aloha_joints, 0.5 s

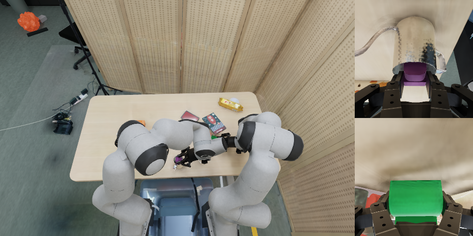R joints -17 24 -3 -139 77 126 -24, 446 -258 22, 25 73 -64, -95 32 0, 59. L joints -20 22 -35 -129 34 101 -35, 288 3 97, -2 70 -71, -100 -4 0, 30. Camera -91 18 1186, 53 0 -85, 2 -100 1
[-0.340, 0.384, -0.607, -2.244, 0.595, 1.771, -0.614, 0.35, -0.294, 0.426, -0.051, -2.426, 1.336, 2.202, -0.427, 0.70]

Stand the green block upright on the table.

[-0.339, 0.380, -0.606, -2.243, 0.593, 1.771, -0.612, 0.00, -0.294, 0.427, -0.052, -2.425, 1.336, 2.200, -0.422, 0.23]
